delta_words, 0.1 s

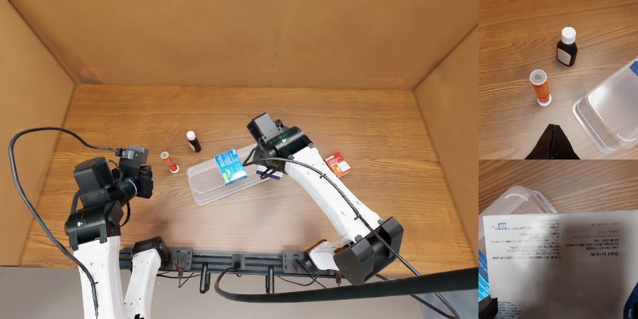R 94 666 295, 6 94 33, 96 4 -28, 69. L -269 616 245, 16 68 72, 98 0 -22, 0. Camera 874, -1 91 41, 100 2 0

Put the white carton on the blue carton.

R left 42 up 12 away 1 ccw 12 tipleft 1 close 3 L right 0
